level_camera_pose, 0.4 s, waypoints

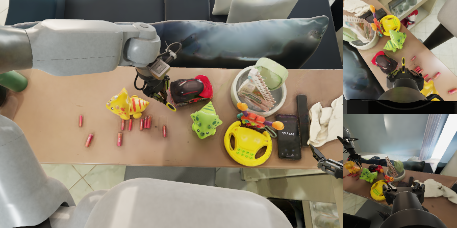R 448 710 122, -21 58 79, 97 1 26, 89. L -26 804 281, 21 96 -18, -66 0 -75, 12. Camera 892, 0 96 28, 100 0 0
R612678280479558579597501526089 L493701320521596482434500425012

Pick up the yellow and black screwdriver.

L495687319535592483451502413000
